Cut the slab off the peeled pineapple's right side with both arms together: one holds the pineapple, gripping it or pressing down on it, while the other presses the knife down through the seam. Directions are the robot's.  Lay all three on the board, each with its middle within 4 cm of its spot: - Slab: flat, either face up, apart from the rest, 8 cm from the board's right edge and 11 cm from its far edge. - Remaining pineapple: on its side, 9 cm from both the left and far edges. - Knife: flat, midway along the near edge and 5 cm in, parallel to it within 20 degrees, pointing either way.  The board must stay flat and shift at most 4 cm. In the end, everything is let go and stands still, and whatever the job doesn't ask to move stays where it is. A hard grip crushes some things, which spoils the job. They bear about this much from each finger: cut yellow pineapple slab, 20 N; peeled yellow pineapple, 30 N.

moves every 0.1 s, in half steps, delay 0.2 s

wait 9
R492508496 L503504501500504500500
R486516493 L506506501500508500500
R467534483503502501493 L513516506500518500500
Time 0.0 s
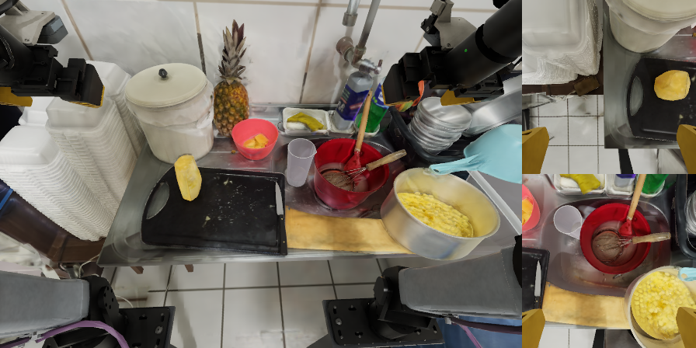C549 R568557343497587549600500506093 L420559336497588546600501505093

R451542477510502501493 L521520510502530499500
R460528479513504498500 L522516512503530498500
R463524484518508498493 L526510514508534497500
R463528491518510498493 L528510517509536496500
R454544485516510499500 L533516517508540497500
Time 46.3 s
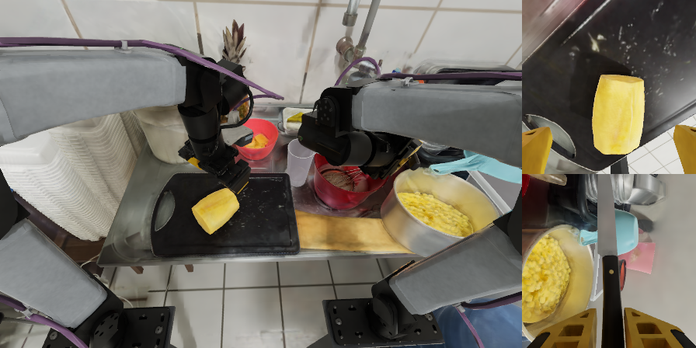C549 R575579335589531533529405513016 L479602335508599512579501438088

L472510487485514510500
L473510489483512511500
L477510484485510510500
L478510478484508508500
L481510474484506508500
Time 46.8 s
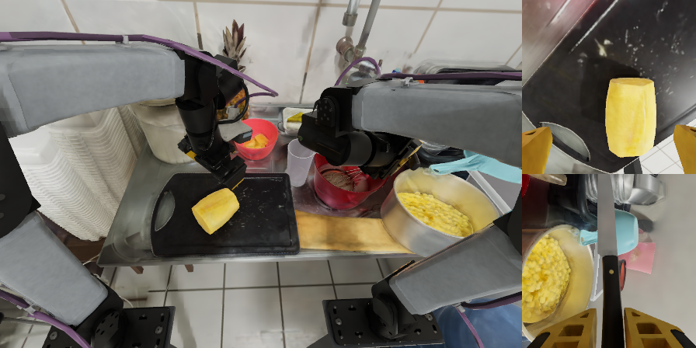C549 R575579335589531533529405513016 L478602339508599511574502433088

L481510474484502508500
L482510473484502508500
L482510473484500508500
L482510473484500508500
L482510473484500508500
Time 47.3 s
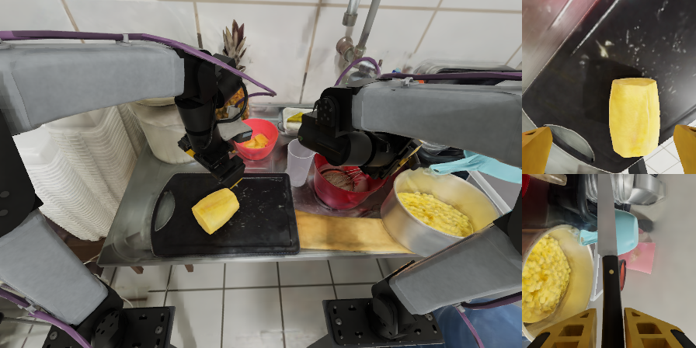C549 R575579335589531533529405513016 L477602339508599511573502431088

L483508475484500508500
L487506480488500508500
L491502487493500504500
L494500492
L498500497
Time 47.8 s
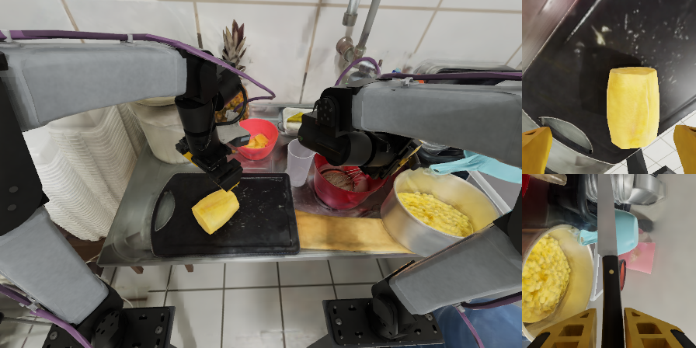C549 R575579335589531533529405513016 L475603336504600504573500431088

hold
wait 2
L503506498498500504500
L507510496494498506500
L519526490487496513500
L528538484480494520500
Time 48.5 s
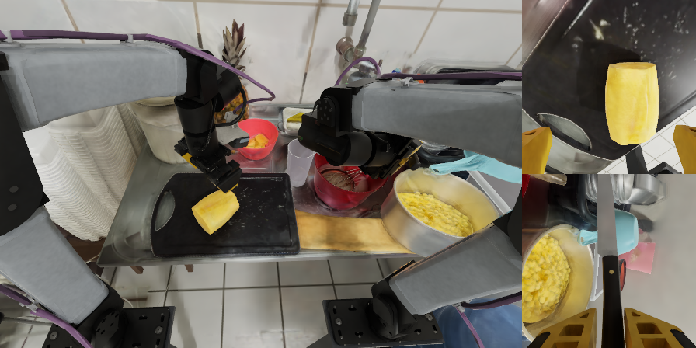C549 R575579335589531533529405513016 L475603335504600503573499431088

L533546481478494524500
L526544478478492524500
L511528483486492519500
L501522487489492519500
L498522489491494518500
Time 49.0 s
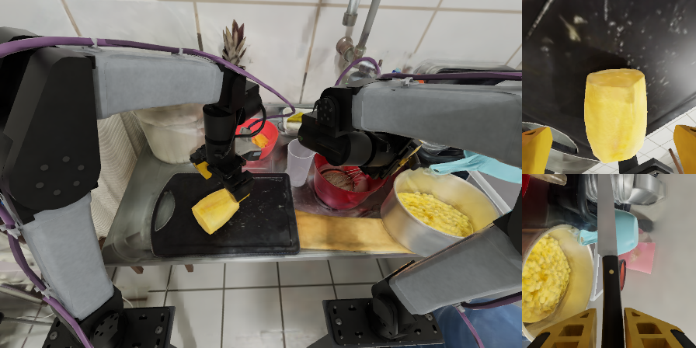C549 R575579335589531533529405513016 L481612333494599489573496432088

L497520492492496517500
L493524490492498517500
L492520491494498516500
L494520494494500516500
L496520493494500516500
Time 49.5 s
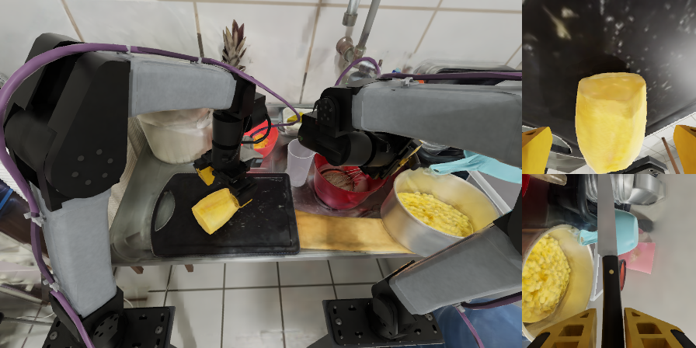C549 R575579335589531533529405513016 L481615332490598483575496434088

L496520493494500516500
L494520492494500516500
L493516493496500515500
L492510491497500514500
L492506491499500513500
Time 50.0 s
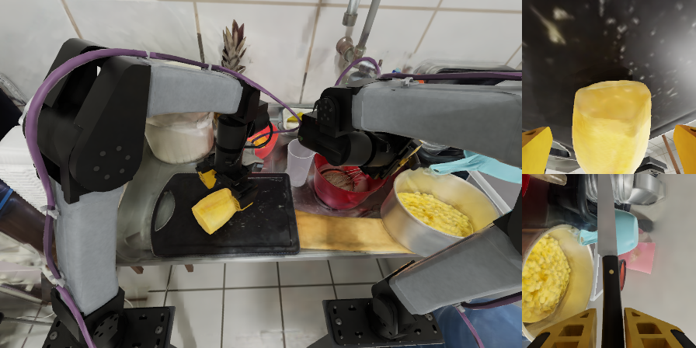C549 R575579335589531533529405513016 L481619333487597479575496434088

L493504493499500513500
L493504493499500513500
L494504492499500513500
L493504490499500513500
L494504492499500510500
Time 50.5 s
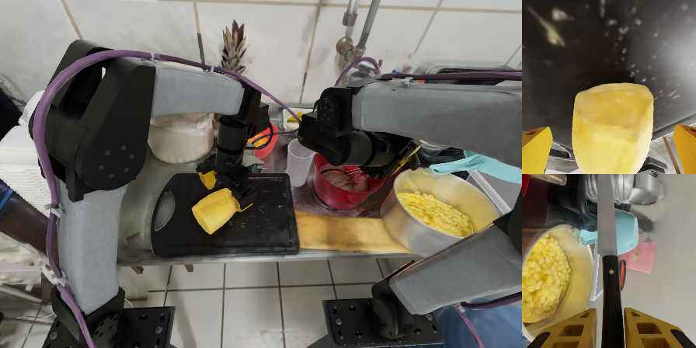C549 R575579335589531533529405513016 L481619333486597479575496434088

L494502494500500507500
L494500499
hold
hold
hold
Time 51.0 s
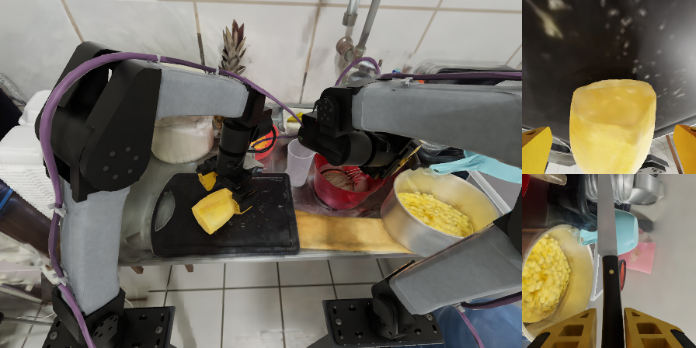C549 R575579335589531533529405513016 L480620332481596479575500434088

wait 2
L500502500498500501500
L502502499498500504500
L501506497498502511500
L498508497498504516500
L496510493498506523500
L490510492496506527500
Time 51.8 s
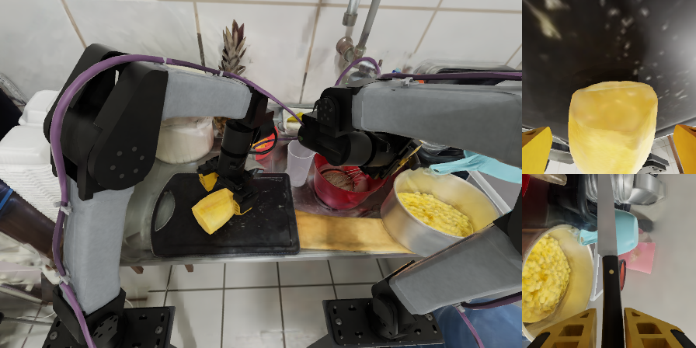C549 R575579335589531533529405513016 L481621331477595478574502433088

L488508493498504526500
L487504494498504523500
L488500496499502517500
L489496498501500512500
L492496498500500507495
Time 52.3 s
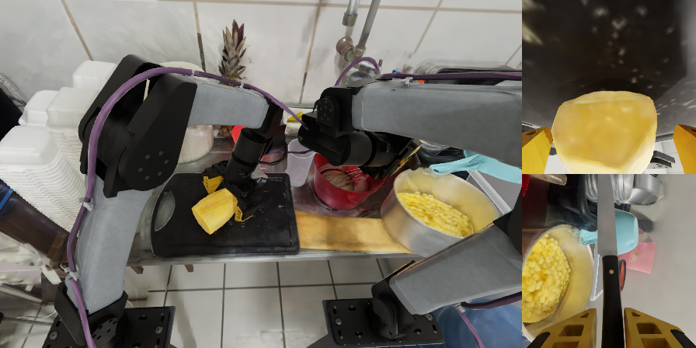C549 R575579335589531533529405513016 L481623330464591477571510430088

L492496498499500506495
L494498499498500504491
L494498499499500503491
L494498499499500503491
L494498499499500503491
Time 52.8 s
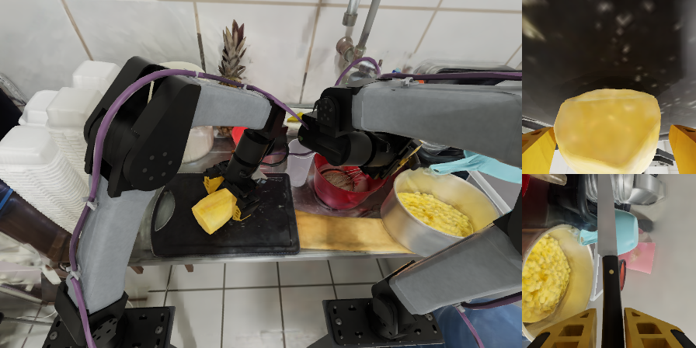C549 R575579335589531533529405513016 L480623330462590477570512430077

L496500498498498501491
L497500499500498500491
L500500500500500500491
L499500498500500500491
L499500498499500498491
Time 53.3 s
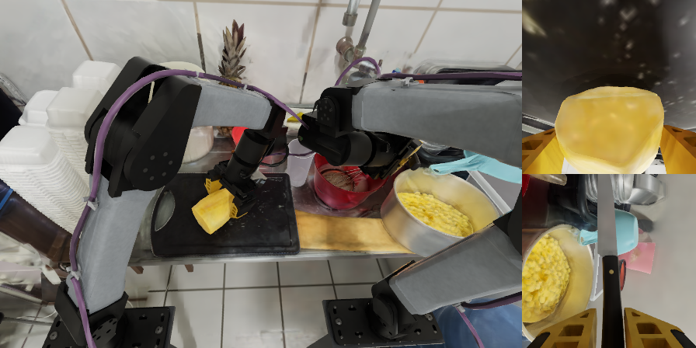C549 R575579335589531533529405513016 L480623330461589477570513430063

L500500500499500498491
L500500500500500500495
L499500498500500500495
L499496498499500498495
L500490500499500498505
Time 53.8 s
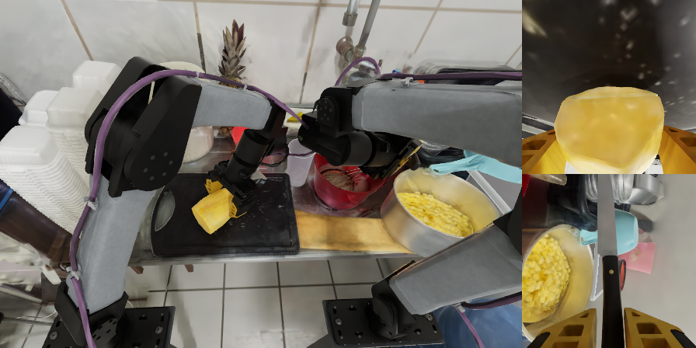C549 R575579335589531533529405513016 L480623330461589477570513430061

L502476499501500497500
L502462499502500496500
L506450501509500489500
L510440501514500481500
L516436502522500471500
L521438503531500463500
L529450505535500455500
L538464511537500451500
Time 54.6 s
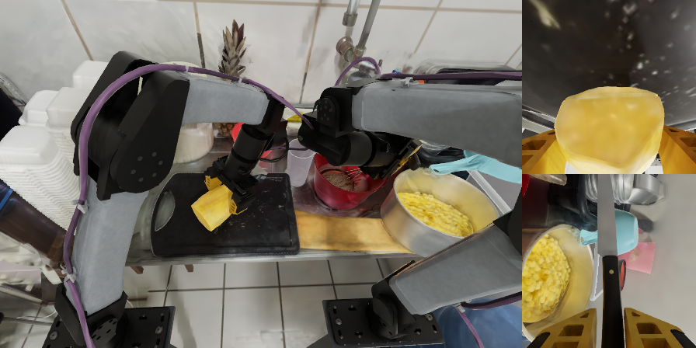C549 R575579335589531533529405513016 L480618330466593484571514431061

L545470518541500449500
L552470523543502445500
L557468527546502443500
L561464531548502442500
L566460535550504441500
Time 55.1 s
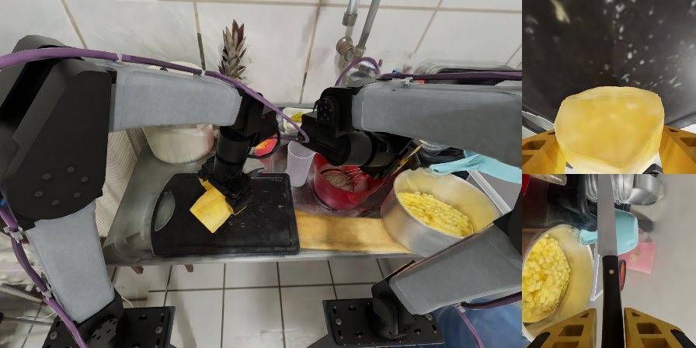C549 R575579335589531533529405513016 L481615328485599500574511434061

L569456538550504438500
L573454541552504437500
L574448542553502436500
L578444545553502436500
L580438548553502436500
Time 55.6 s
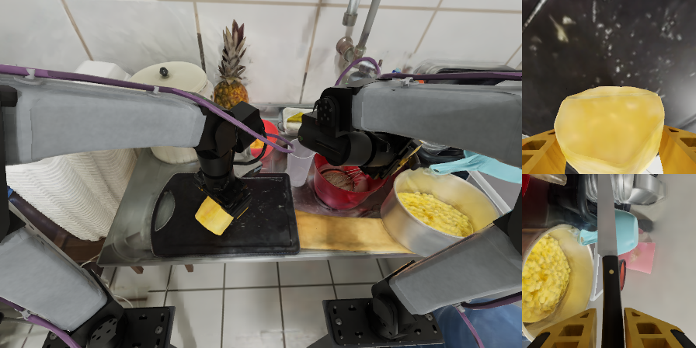C549 R575579335589531533529405513016 L483616328506598518576507435061

L578434549550504441500
L576434550545504444500
L575436548537504451500
L570440547534504458500
L565440543529504461500
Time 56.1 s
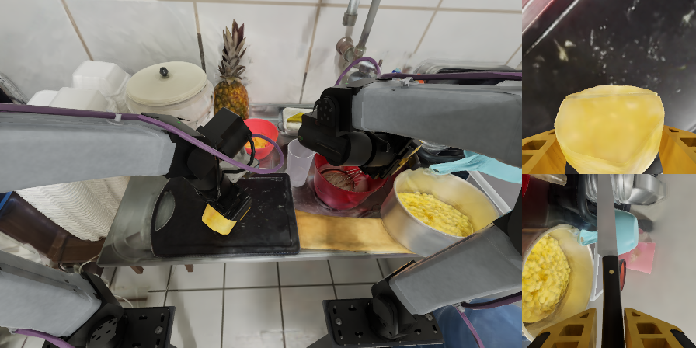C549 R575579335589531533529405513016 L485615328520593531577505436061

L560442540529504464500
L555444536526504466500
L551444533525504469500
L548446533523504470500
L541450533522502476500
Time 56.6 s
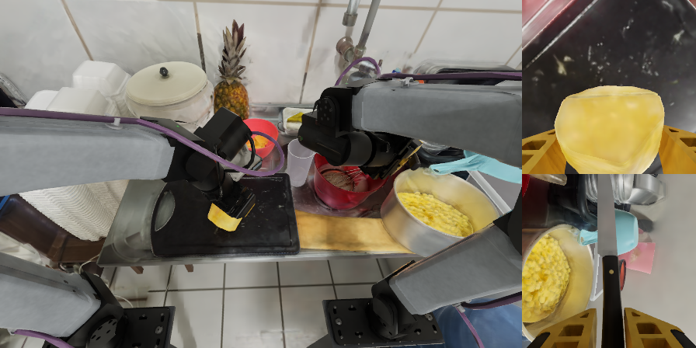C549 R575579335589531533529405513016 L488614330526590534577502436061

L532462529518502481500
L524474525514500486500
L518482519511500491500
L513486516508500494500
L507492510505500497500
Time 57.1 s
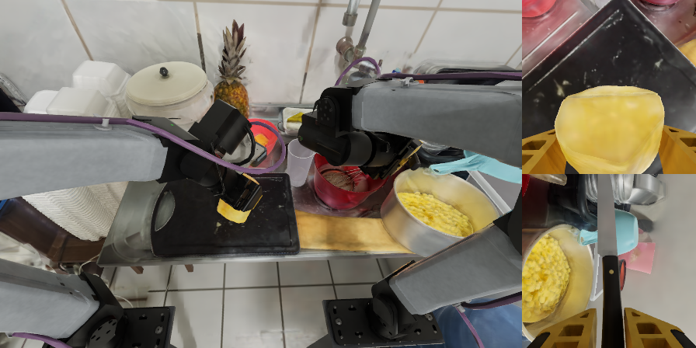C549 R575579335589531533529405513016 L493609333534585540576500436061

L503496505
L502498503
hold
hold
hold
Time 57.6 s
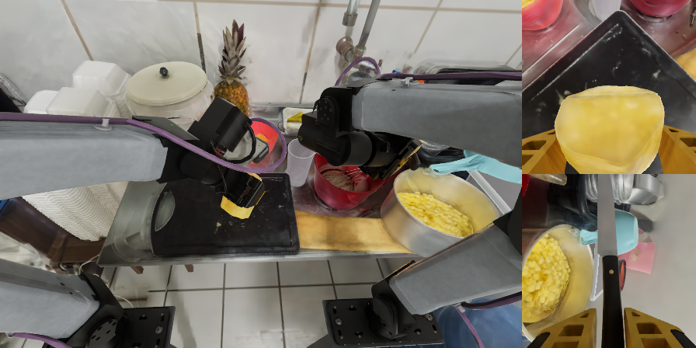C549 R575579335589531533529405513016 L494608334536583542576500435061

L497502499503500498500
L496502498505500497500
L493506493513500491500
L491508489519500485500
L488508489526500478500
L490502492533500473500
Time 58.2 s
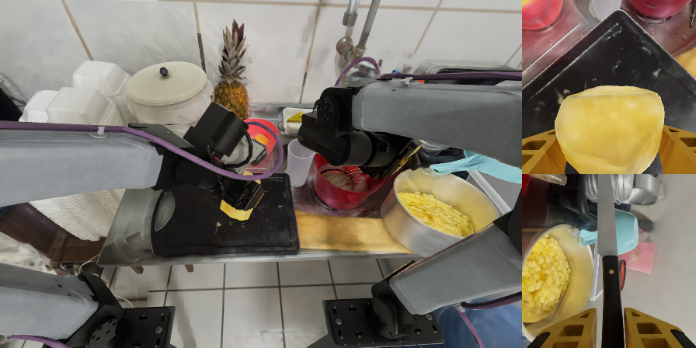C549 R575579335589531533529405513016 L492610332539581545576500435061

L494496499539500469500
L499490503542500465500
L501492504541500468500
L498496501536498471500
L498500501531498477500
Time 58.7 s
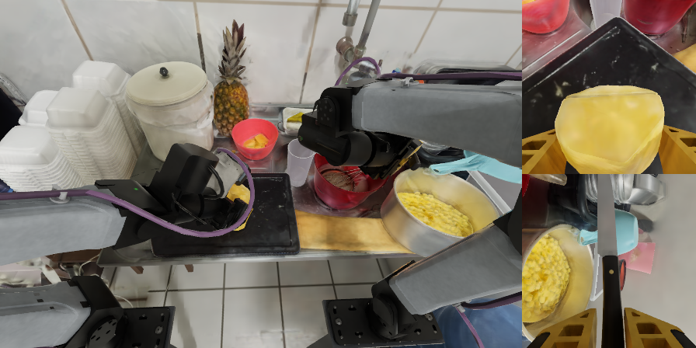C549 R575579335589531533529405513016 L489612328551562559576499435061

L496504501526498481500
L494508499519498485500
L494512499517498489500
L494514499515498490500
L494518499513498491500
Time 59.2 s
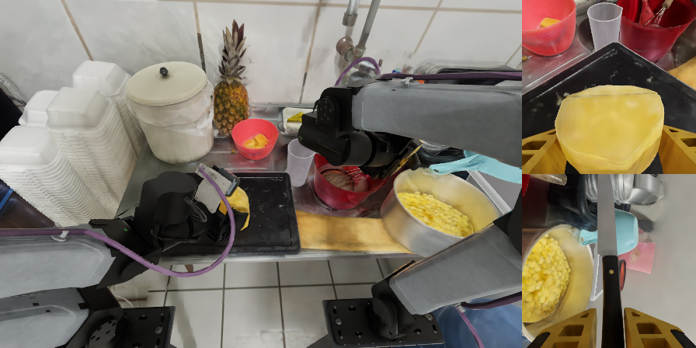C549 R575579335589531533529405513016 L488613326559544568576499435061

L492518498510498493500
L492518498506498498500
L491518497
L492520498
L492520498
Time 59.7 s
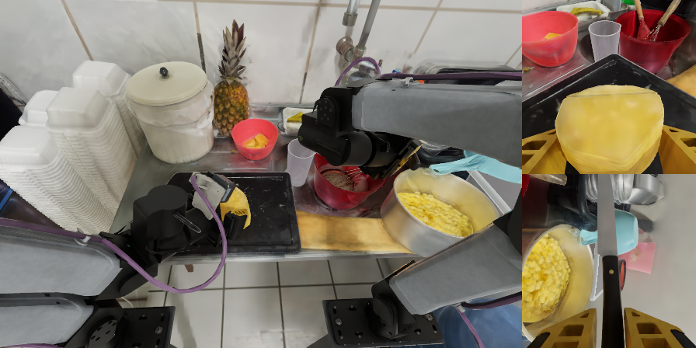C549 R575579335589531533529405513016 L488613326562535571575499434061

L492520498
L492520498499498506500
L492518498499498506500
L492518498496498505500
L492518498494498506500
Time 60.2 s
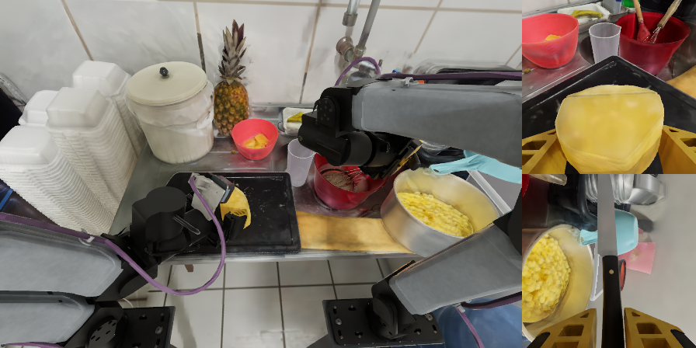C549 R575579335589531533529405513016 L488613326562533571575499434061

L492518498494498506500
L492518498494498506500
L492518498494498506500
L493518497494498506500
L493518497494498506500
L493516497494498506500
L493516497496498505500
L493516497496498505500
L493516497496498505500
L493516497496498505500
L493514497496498505500
L493514497496498505500
L493514497496498505500
L493514497496498505500
L493512497496498505500
L494512499
L494512499
L494512499
L494510499
L496510498
L496510498
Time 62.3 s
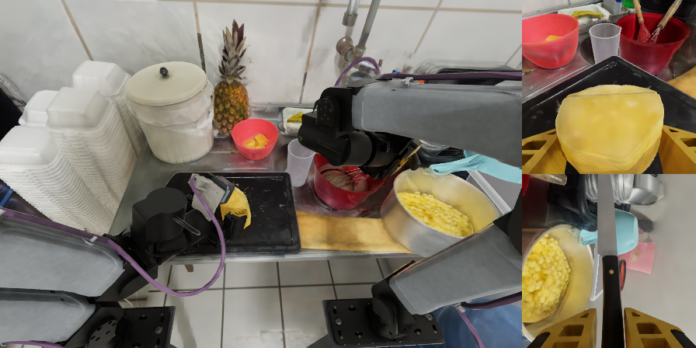C549 R575579335589531533529405513016 L488613326562533571576499435061

L498510497
L498510497
L498510497
L496510498
R494500502500496500490 L496508498
R487500502498492501490 L498506497
R468502502497480499490 L498504497498500504514
R447504504496470498490 L498502497497500502512
R429508501496458498490 L499498498498500501516
R420510503496454498490 L516462509509504489509
R415510499499450498490 L532426519517506479505
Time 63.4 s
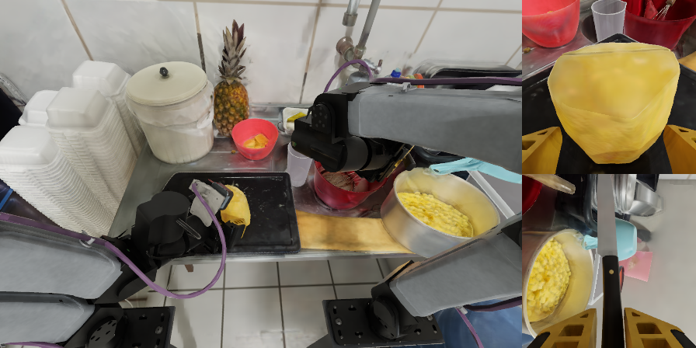C549 R568580335585532543525405521016 L483623323554548569578502437076

R415508499499450498490 L541410526519508475500
R416508493501450497490 L548404528514508478500
R417508490501450497490 L549406530506508487500
R418508485501450494490 L545420525492508496500
R419508482502448496490 L539434520483508504500
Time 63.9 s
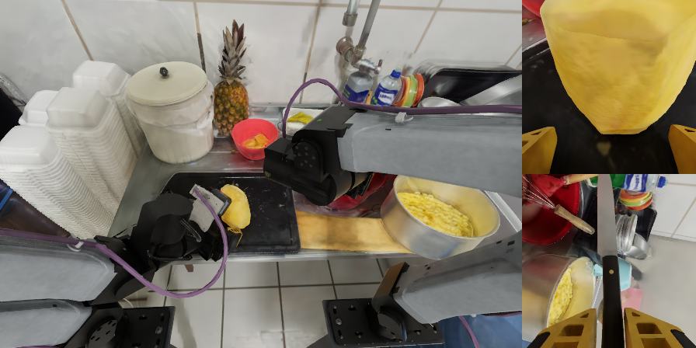C549 R552582332566532568512406532016 L483623323551554567578503438081

R421508478502450496490 L533448514475506509500
R421508475502450496490 L532454508472506512500
R422508470502450496490 L532458508472506512500
R425510466504450495490 L532464508469504511500
R428508464505450497490 L531466511476504507500
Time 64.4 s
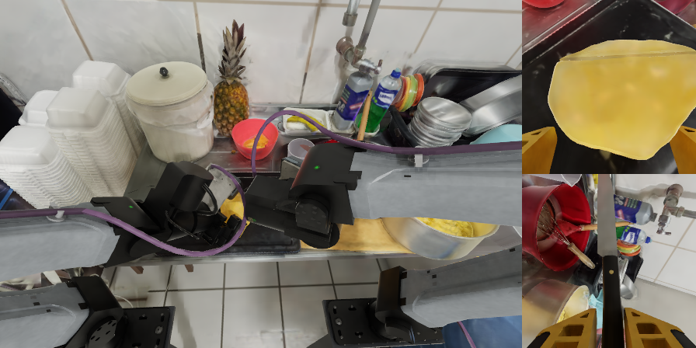C549 R537584326539531587495407536016 L483619324540574554578505437081

R430508460506450498490 L535464513481504501500
R440506463504456499490 L536462515492504491500
R445504464506462501490 L541460518499502484500
R458502477504474502490 L546458522504502478500
R468500485505484504490 L550454529509502475500
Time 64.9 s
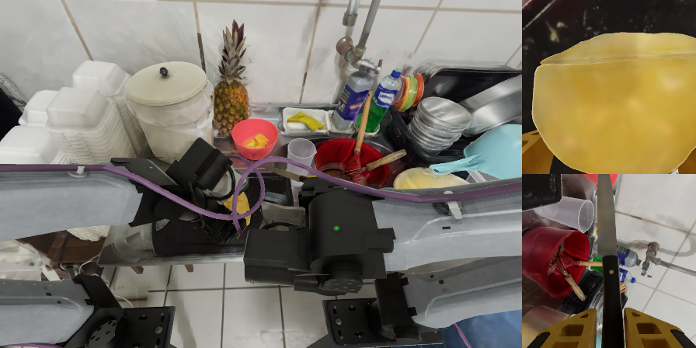C549 R526586317511530595478408532016 L481620322526588539577506436081

R479498494504492507490 L556450535513502472495
R484498498504494507490 L558448536514502471495
R486498500504496507490 L552452535513502472491
R487498499503498508490 L543464529511502476491
R486498500503498508490 L534474523511502481491
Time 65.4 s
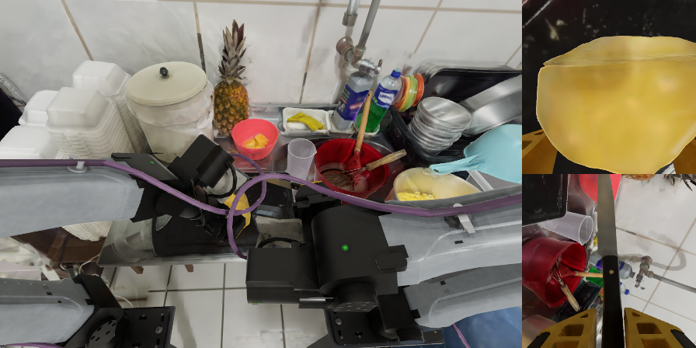C549 R524586316505530595474408530016 L483618323528588539577504436074

R488498501503498508490 L528480520510500486491
R491498501502498506490 L518484517509500489491
R496500501 L514486514507500493491
L512488514507500493491
L509488511506500494493
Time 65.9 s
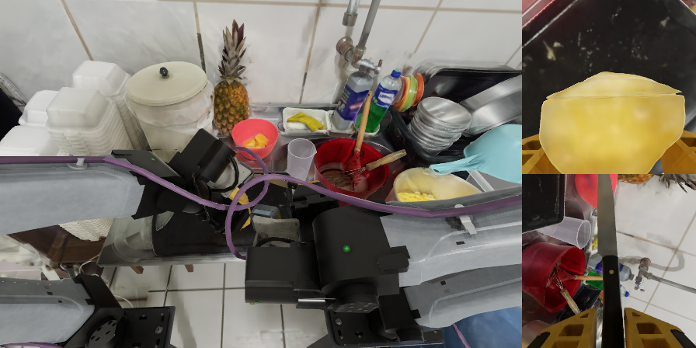C549 R522586316503528596477407528016 L486616324533585540577500436060

L508488509507500496493
L504490507505500497495
L501494504503500498505
R498500497 L499494503
R494502494 L498496501
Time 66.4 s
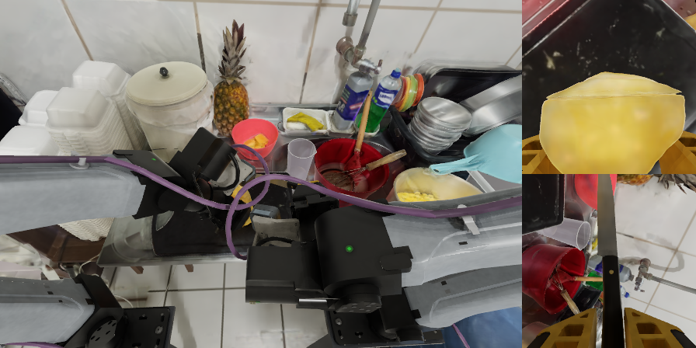C549 R522586316503528596478407528016 L487615325536584542576500435059

R484504487
R476506482
R472502480
R475494483499506503490
R483492485501506504490
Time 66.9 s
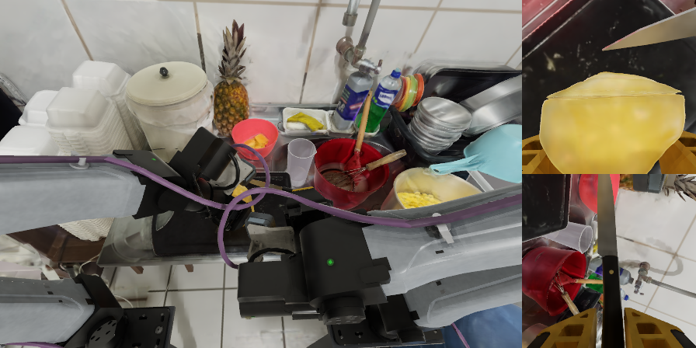C549 R518588313501528596475407527016 L488615325536583542576500435059

R488494489498506501490
R494494492
R493494493
R491496489
R488498489498504497490
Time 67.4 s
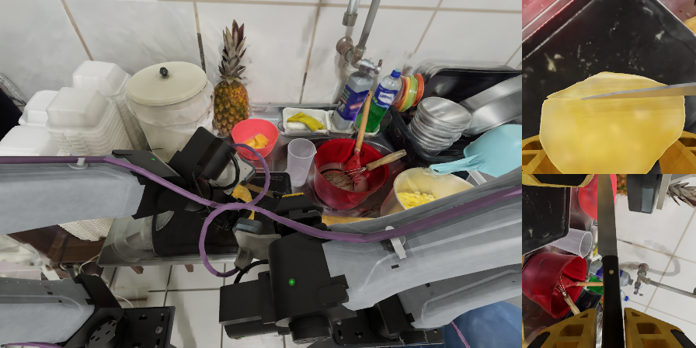C549 R515588311501527596478406526016 L488615325536583543577500436059

R492498491498504497490
R498498494495506496490
R499496496495506496490
R501496497497506495490
R502498496496504493490
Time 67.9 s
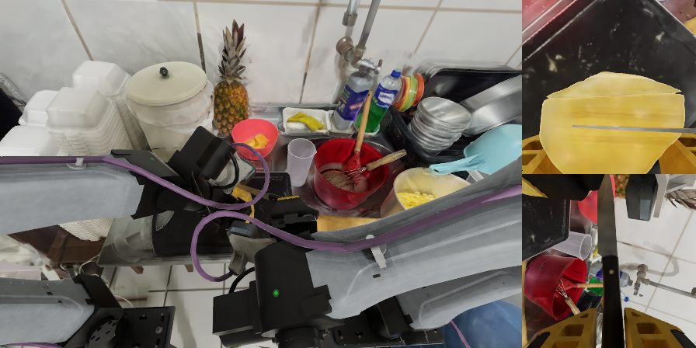C549 R513588310500526596480406526016 L487615326536583543577500436059

R502500496496504493490
R502498496496504493490
R503500498496504493490
R504502499497504495490
R506502498
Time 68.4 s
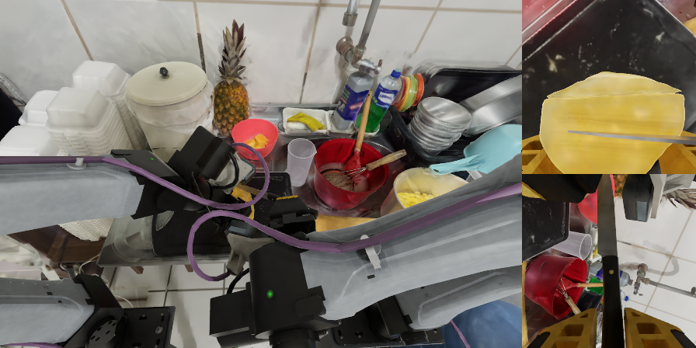C549 R513588309502527596479406527016 L487615326536583543577500436058

hold
hold
hold
hold
hold
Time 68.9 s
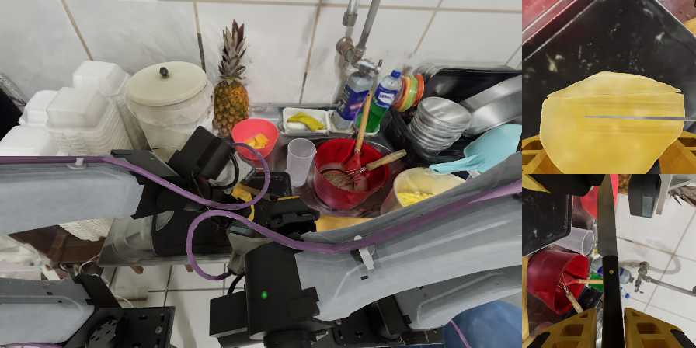C549 R514588309504528596478407528016 L487615326536583543577500436058

L499502498
L499504498
L499508498
L499510498
L500512500
L501508502
L505504504502500499514
L505504504502500499507
L505504504
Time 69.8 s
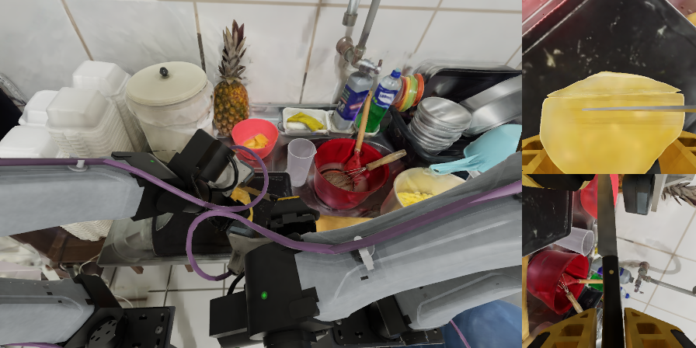C549 R514588309504528596478407528016 L487616325535584542577500436062

L499508498
L497512495
L497512495
L497510495
L497510495498500504511
L497510495498500504511
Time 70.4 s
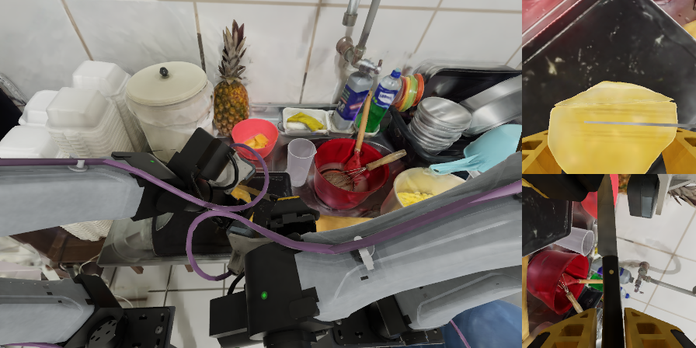C549 R514588309504528596478407528016 L488615326537582544577500436066

L495510496498500504506
L495512496
L495510496
L498510497
L499506498
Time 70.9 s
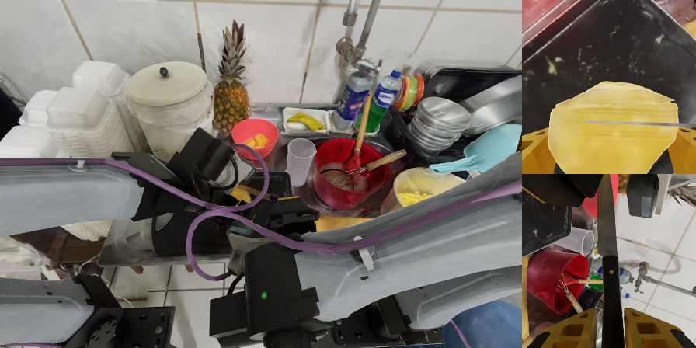C549 R514588309504528596478407528016 L488615326537582543577500436076

L499506498
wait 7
R501500502 L498498501
R502500503500498500490 L501498502500498500500
R507500507 L505496504500496500500
R512498511500494500490 L507494507
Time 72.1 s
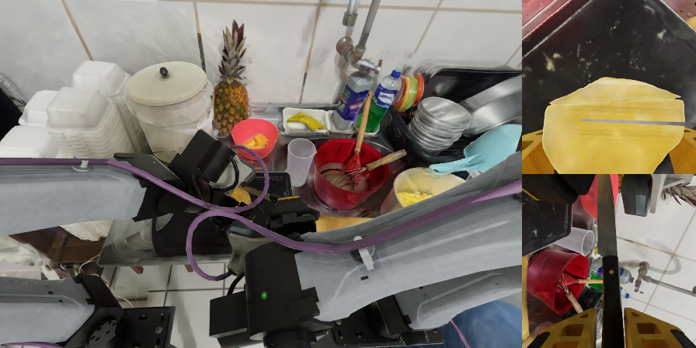C549 R514588309504528596477407528016 L488616326536583543577500436076

R514498510 L507492507500494500500
R519498511 L511486509502494499500
R519502514503496498490 L515480512503492498500
R519504514 L515478512503494498500
R515502512 L516476513502494496500
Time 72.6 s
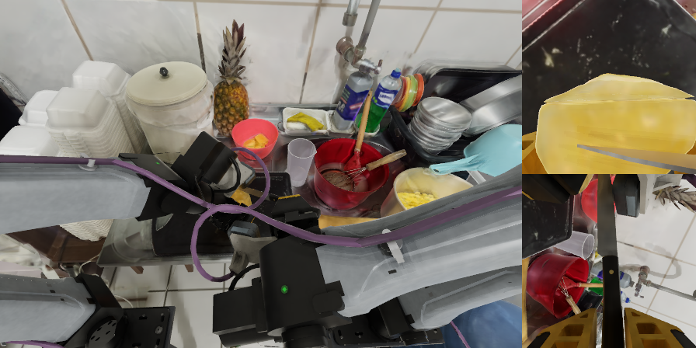C549 R514588309500530596477407529016 L487618325534584542578500437076

R511500509 L513476513502496496500
R511502509 L511478509
R513502508 L510480508
R513500508 L509480506
R510500508 L506484506
